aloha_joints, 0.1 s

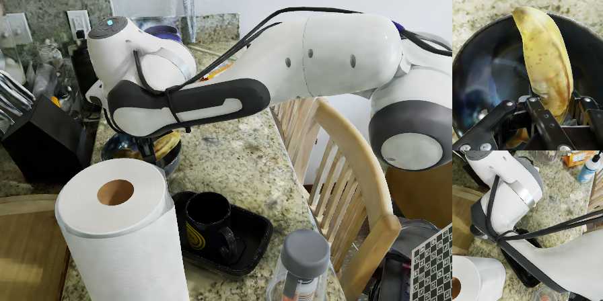R joints 17 43 -17 -65 0 109 -40, 758 34 54, 4 -21 -98, -69 71 -18, 34. Camera 321 582 628, 31 -71 -63, -91 -41 0
[0.293, 0.755, -0.290, -1.135, -0.006, 1.895, -0.697, 0.38]

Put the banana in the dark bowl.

[0.284, 0.767, -0.283, -1.111, -0.004, 1.880, -0.701, 0.38]
